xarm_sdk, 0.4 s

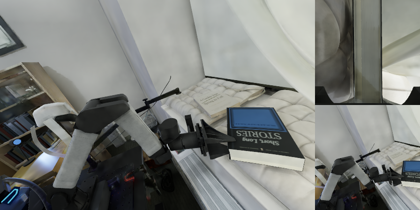R 543 -43 108, 95 -31 -5, 6 1 100, 43. Camera 392 -276 446, -1 90 -43, 91 -17 -37
arm.set_servo_cartesian([543.1, -43.4, 107.8, 92.9, 1.7, 71.8])
arm.set_gripper_position(488)

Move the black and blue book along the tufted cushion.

arm.set_servo_cartesian([544.3, -44.9, 115.3, 91.6, 0.5, 71.3])
arm.set_gripper_position(0)
